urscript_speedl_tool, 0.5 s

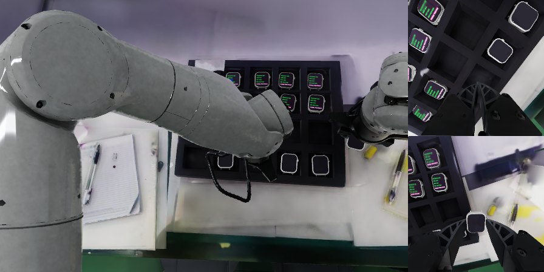R 222 767 186, 0 100 0, 96 0 -29, 37. L 6 805 162, 0 100 -1, 47 -1 -88, 5. Camera 846, -13 96 26, 99 14 0

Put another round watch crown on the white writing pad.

speedl(in_tool([0.000, 0.000, 0.000, 0.00, 0.00, 0.00]), a=5) # right
rq_move(171) # right
speedl(in_tool([0.000, 0.000, -0.029, 0.00, 0.00, 0.00]), a=5) # left
rq_move(252) # left
